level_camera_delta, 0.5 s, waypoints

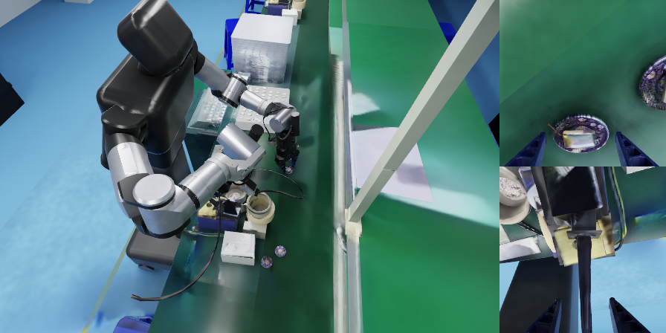R -113 799 494, -27 96 9, -34 0 -94, 40. L 185 1034 764, 13 98 -16, 77 0 63, 57. Camera 1048, 0 80 60, 100 0 0

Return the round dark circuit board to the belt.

R500500500500500500501 L501450500500500500501
